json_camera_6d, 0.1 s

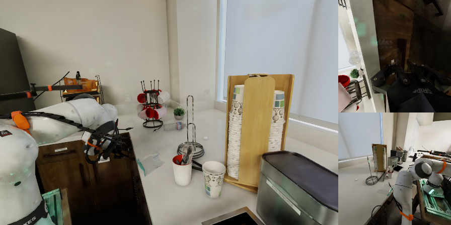R -303 314 1236, 77 49 41, -55 84 3, 34. Camera 511, -5 -96 -26
{"arm": {"position": [-0.303, 0.314, 1.236], "rotation": [0.321, 0.249, -0.913, -0.549, 0.835, 0.035], "gripper": 0.034}}

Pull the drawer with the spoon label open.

{"arm": {"position": [-0.297, 0.322, 1.248], "rotation": [0.326, 0.234, -0.916, -0.549, 0.835, 0.018], "gripper": 0.034}}
